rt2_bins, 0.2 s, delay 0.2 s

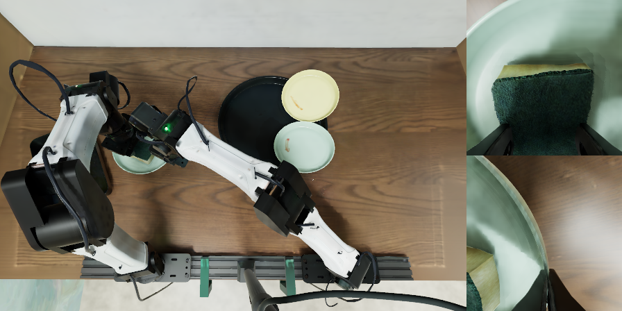R 301 216 94, 11 27 -96, -38 -88 -29, 3. L 322 316 104, -4 -3 -100, 92 -38 -3, 42. Camera 63 36 787, 32 0 -95, 1 -100 0

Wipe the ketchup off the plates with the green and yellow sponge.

0 128 128 128 128 128 128 255 137 130 128 128 128 128 169
